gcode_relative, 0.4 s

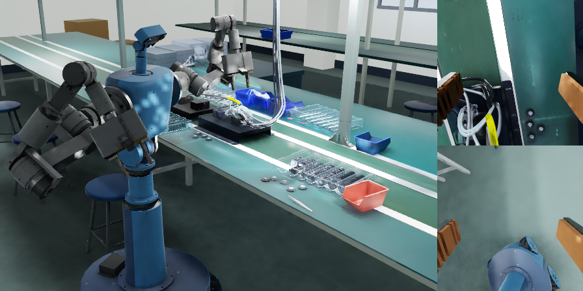R 318 -485 303, 49 3 -87, -54 -77 -33, 68. L 251 488 318, 20 -9 -98, -63 -78 -6, 68. Base. Camera 1015 -1526 815, -37 86 -34, 92 40 0

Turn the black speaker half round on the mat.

M100 (base) 7.6 -18.0 -0.9
